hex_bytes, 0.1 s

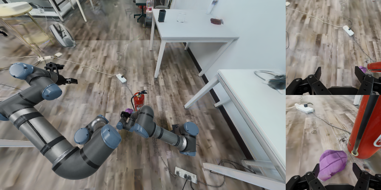R -174 1184 416, 14 67 73, 98 0 -19, 88. L -553 563 439, -7 88 48, 99 2 11, 88. Camera 1287, 3 86 52, 100 -3 0

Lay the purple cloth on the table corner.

7E77EF842800800800000800800800800800800000
